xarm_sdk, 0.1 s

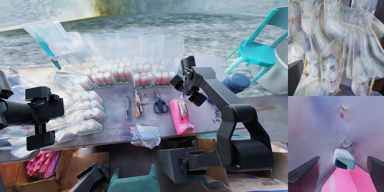R 341 -256 91, 17 -23 -96, -81 -59 0, 51. L 223 318 236, 21 8 -97, -96 -17 -22, 86. Camera 81 4 635, 44 -5 -89, -10 -99 0
right.set_servo_cartesian([341.2, -255.9, 90.5, -179.8, -16.5, -53.8])
right.set_gripper_position(499)
left.set_servo_cartesian([223.3, 317.6, 236.4, -167.2, 2.4, -79.5])
left.set_gripper_position(850)

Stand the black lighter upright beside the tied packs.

right.set_servo_cartesian([341.1, -255.9, 74.9, -180.1, -16.2, -53.9])
right.set_gripper_position(496)
left.set_servo_cartesian([223.3, 317.5, 236.4, -167.2, 2.4, -79.5])
